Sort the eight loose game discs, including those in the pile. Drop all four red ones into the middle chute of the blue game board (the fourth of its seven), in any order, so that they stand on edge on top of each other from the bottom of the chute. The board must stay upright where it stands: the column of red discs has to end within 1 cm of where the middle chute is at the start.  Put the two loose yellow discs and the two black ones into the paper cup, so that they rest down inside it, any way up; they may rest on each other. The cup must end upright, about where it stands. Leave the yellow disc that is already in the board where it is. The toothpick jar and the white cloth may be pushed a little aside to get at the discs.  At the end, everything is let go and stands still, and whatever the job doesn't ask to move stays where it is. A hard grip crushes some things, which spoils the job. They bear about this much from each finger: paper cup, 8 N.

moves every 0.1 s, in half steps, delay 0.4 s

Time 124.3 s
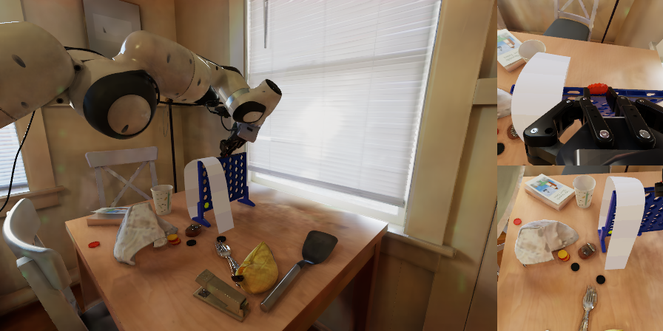C513 R479545491451570551566492575031e439492362

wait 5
R497500499498498501514
R497500499498500501514
R499500498498500501514
R499502496498500501507
R501502496
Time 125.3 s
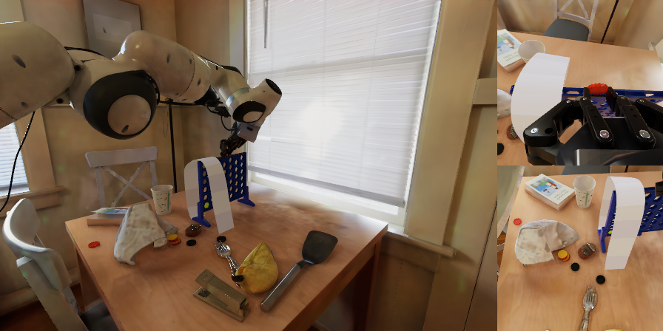C513 R479544492451570552566491575031e439492362

R501502496
R501502496
R501502496
R501502496
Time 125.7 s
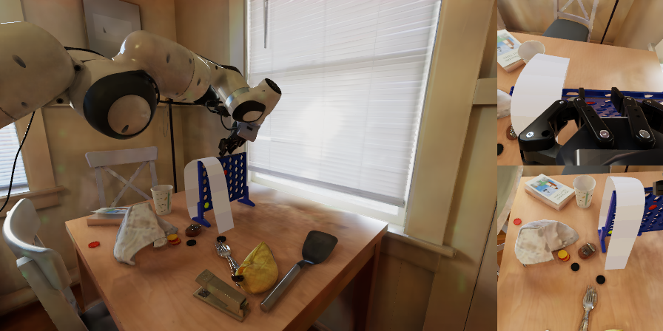C513 R479544492451570552566491575045e438492362

R501502497
hold
R508484480506492492512
R518468465511484484512
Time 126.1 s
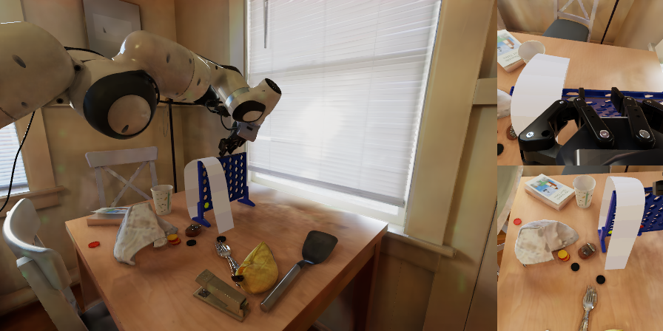C513 R479544492451570552566491575045e438492362

R516468451519474475509
R507474439524466469500
R494488437527462466500
R486502437528462464500
